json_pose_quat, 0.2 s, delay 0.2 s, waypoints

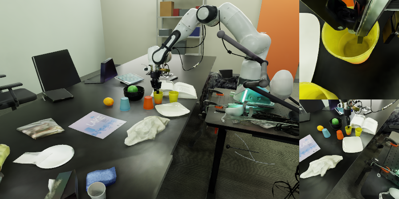R 621 -79 79, -13 9 -99, 76 -63 -15, 29. Camera 98 1264 614, 37 -85 -38, -92 -39 -1
{"arm": {"position": [0.621, -0.079, 0.079], "rotation": [0.068, -0.901, -0.427, 0.038], "gripper": 0.029}}

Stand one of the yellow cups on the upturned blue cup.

{"arm": {"position": [0.626, -0.080, 0.075], "rotation": [0.063, -0.901, -0.429, 0.032], "gripper": 0.028}}
